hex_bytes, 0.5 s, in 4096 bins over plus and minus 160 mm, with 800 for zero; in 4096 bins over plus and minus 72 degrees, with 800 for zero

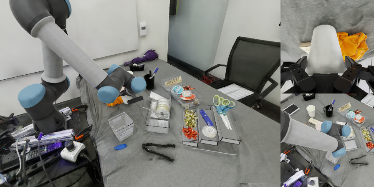R -130 521 770, -35 62 70, -90 0 -45, 79. Camera 616, -4 57 82, 100 7 0

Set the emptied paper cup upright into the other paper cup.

36B5E098F7F87E17FA121
